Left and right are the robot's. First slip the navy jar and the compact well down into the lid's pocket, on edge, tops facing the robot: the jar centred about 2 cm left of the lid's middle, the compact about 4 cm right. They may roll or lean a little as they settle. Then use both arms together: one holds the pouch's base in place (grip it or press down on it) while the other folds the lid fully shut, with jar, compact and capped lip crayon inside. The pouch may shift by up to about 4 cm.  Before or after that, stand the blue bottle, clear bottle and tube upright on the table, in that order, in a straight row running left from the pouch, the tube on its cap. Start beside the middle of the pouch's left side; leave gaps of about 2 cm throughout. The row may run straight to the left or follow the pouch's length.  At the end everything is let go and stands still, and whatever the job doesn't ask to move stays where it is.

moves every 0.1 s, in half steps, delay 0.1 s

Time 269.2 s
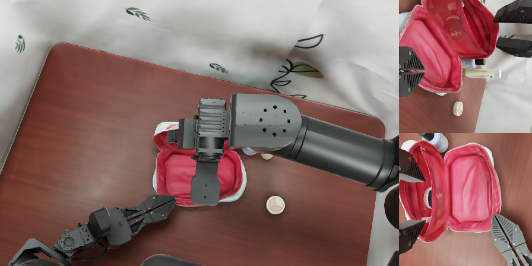C575 R498716303492598519401491504061e584651261 L485742273582537544547501412002e392688178

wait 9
R494500499499500502500e496506501
R480498494494506508500e496522499
R462494486486512518500e493548497
R448492481480518527500e490572492
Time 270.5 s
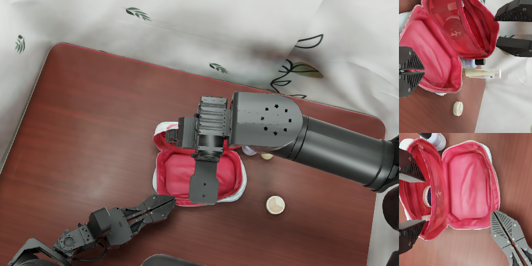C575 R495715302487598516401486509061e584656260 L485742273582537544547501412002e392688178

R444490480473524535500e488592482
R450490479466530539500e485606473
R461492482458536540500e483612461
R478496485452538542500e482614449
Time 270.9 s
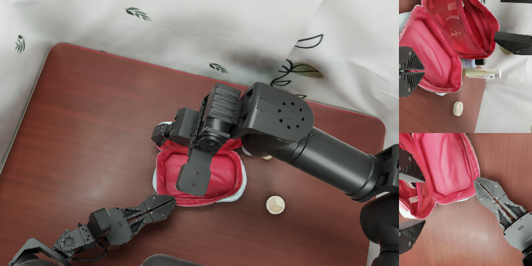C575 R485713298465594499412467534061e582674255 L485742273582537544547501412002e392688178

R495504487450540540500e482612439
R512514489449542536500e481604428
R524522488448538533500e481592426
R534528488451534530500e483578426
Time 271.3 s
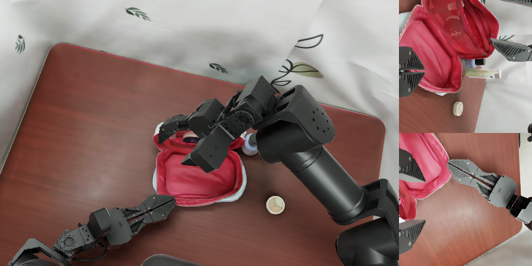C575 R487715296440578482435466568061e578693243 L485742273582537544547501412002e392688178

R534530488458530524500e486564431
R530528489469524517500e489546445
R519518492482514510500e492528465
R507508496491506506500e494512485
